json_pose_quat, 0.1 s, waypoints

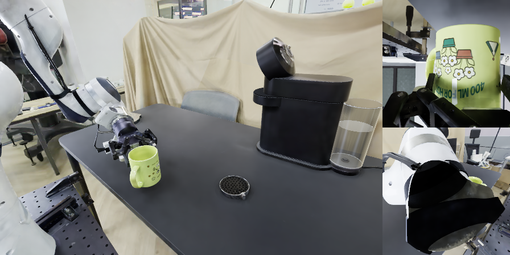R 340 58 108, -15 -91 -40, 99 -16 0, 81. Camera 101 -439 446, 61 67 -42, 72 -69 -7
{"arm": {"position": [0.340, 0.058, 0.108], "rotation": [0.356, 0.638, 0.541, -0.418], "gripper": 0.081}}

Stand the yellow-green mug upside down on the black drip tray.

{"arm": {"position": [0.337, 0.056, 0.123], "rotation": [0.361, 0.634, 0.536, -0.425], "gripper": 0.040}}
